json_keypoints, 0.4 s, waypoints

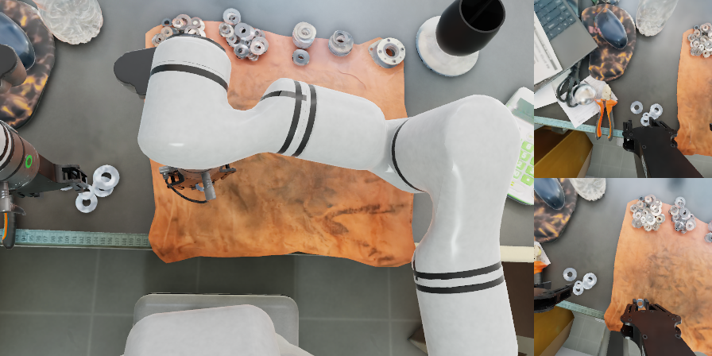R 282 23 49, 0 1 -100, 25 -97 -1, 22. L 271 217 46, -1 0 -100, 16 -99 0, 49. Camera 150 -1 698, 20 -10 -97, -2 -99 10
{"right": {"points": [282.3, 21.9, 168.6, 276.9, 42.7, 48.7, 287.5, 2.5, 48.5]}, "left": {"points": [271.5, 217.0, 166.2, 276.5, 183.5, 46.1, 265.3, 251.1, 46.3]}}

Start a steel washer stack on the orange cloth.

{"right": {"points": [288.1, 24.5, 164.4, 283.6, 41.8, 44.5, 292.9, 7.4, 44.4]}, "left": {"points": [280.2, 219.1, 162.1, 285.3, 186.0, 42.0, 274.2, 252.8, 42.2]}}
